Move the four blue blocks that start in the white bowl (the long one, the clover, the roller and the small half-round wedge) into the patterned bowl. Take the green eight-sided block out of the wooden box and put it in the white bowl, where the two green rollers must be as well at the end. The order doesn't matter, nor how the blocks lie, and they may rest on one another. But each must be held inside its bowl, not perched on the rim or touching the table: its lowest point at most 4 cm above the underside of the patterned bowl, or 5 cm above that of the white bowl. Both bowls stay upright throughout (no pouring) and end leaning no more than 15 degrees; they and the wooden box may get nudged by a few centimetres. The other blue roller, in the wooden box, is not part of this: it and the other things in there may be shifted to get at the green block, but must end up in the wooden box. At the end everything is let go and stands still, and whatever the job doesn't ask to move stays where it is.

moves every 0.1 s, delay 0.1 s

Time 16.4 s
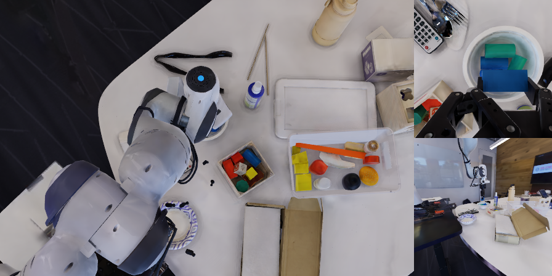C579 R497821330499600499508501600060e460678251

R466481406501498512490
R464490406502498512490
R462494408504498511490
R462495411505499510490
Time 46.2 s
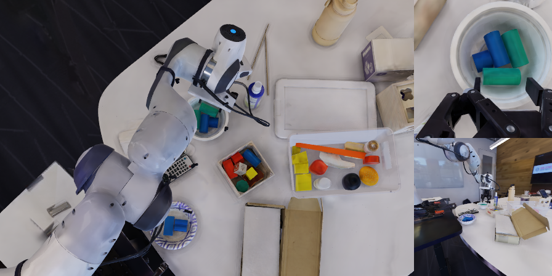C579 R503838343485594469409499542067e457725269

R492489487e504463496
R494491490
R496493493
R498494495
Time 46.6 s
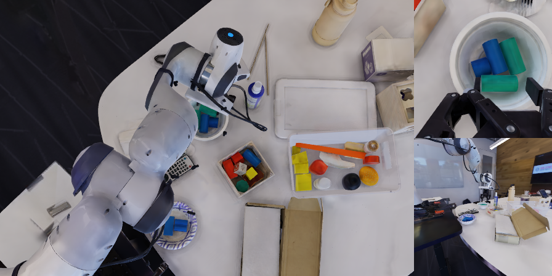C579 R501836340484594469409499542067e458717268

R499494496
R500495497
R501496498
R501498499
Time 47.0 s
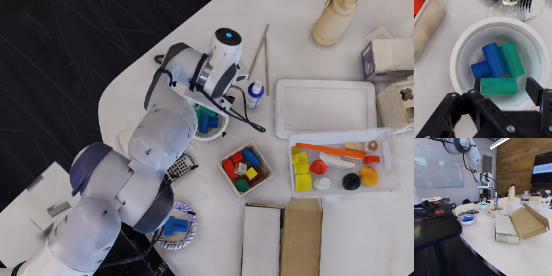C579 R500835339485594469410500543067e458714268

hold
hold
hold
hold
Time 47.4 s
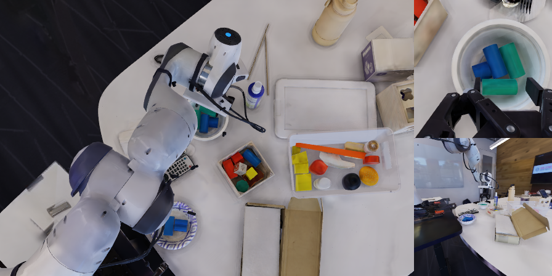C579 R500834339485594468410501543067e458713268

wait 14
R502503503
R503505504
R503507505
R502506504
R501507502500498501500
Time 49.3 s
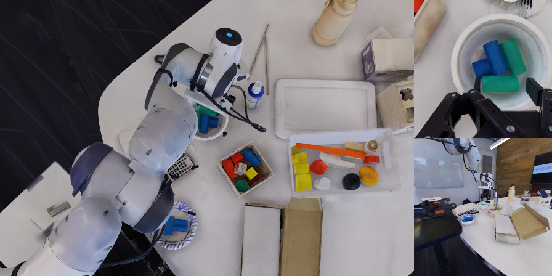C579 R501836340486594470410500544067e458716268

R500507501
R500506500
R500507500
R500507500
